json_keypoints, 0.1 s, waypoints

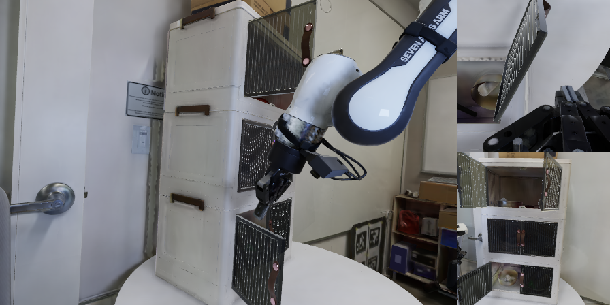R 558 198 302, 37 14 -92, -32 95 2, 0. Camera 154 571 440, 82 -57 -2, -57 -82 6
{"arm": {"points": [514.3, 181.9, 412.0, 561.4, 188.9, 301.4, 555.1, 207.9, 301.7]}}

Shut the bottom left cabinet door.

{"arm": {"points": [504.6, 189.2, 379.2, 552.6, 194.2, 268.9, 546.4, 213.3, 268.9]}}
